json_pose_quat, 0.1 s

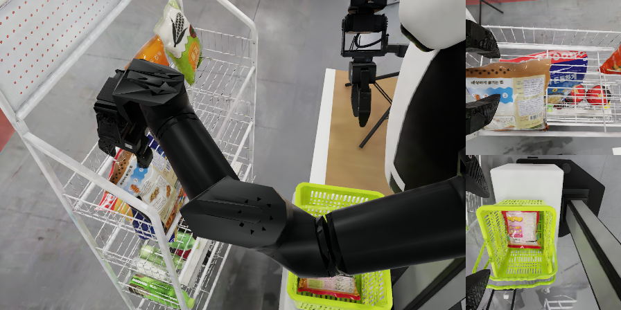R 73 -227 130, -12 53 -84, 3 85 53, 96. L 606 -3 194, 21 -20 -96, -95 20 -25, 54. Camera 302 509 923, 8 -60 -79, -99 -13 0
{"right": {"position": [0.073, -0.227, 0.130], "rotation": [0.061, 0.004, -0.959, -0.278], "gripper": 0.096}, "left": {"position": [0.606, -0.003, 0.194], "rotation": [0.023, -0.615, 0.775, -0.144], "gripper": 0.054}}

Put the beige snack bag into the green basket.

{"left": {"position": [0.601, -0.004, 0.191], "rotation": [0.007, -0.625, 0.771, -0.122], "gripper": 0.076}}
